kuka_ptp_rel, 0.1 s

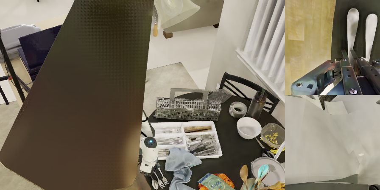R joints 14 77 3 -86 -7 164 29, 581 167 19, 0 0 -100, 13 99 0, 10. Camera 1317 -355 1668, -58 37 -72, 54 84 0

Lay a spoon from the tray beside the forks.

PTP_REL {A1 -0.03, A2 -0.30, A3 0.01, A4 -0.43, A5 0.00, A6 0.32, A7 0.03}
GRIP(20.3)
